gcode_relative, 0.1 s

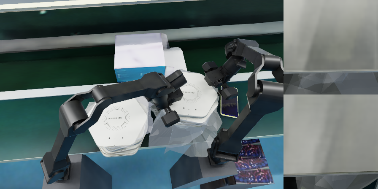R 281 -343 61, -8 28 -96, 96 29 1, 69. L 203 -123 56, 7 -25 -97, -95 -30 1, 69. Camera -124 2 764, 50 -4 -86, -9 -100 0

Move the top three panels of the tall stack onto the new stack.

T1 G91 G1 X1.2 Y-3.3 Z0.6 A0.3 B-0.1 C0.1 S67.8
T2 G91 G1 X-0.9 Y3.9 Z-0.1 A0.0 B0.0 C0.0 S68.3
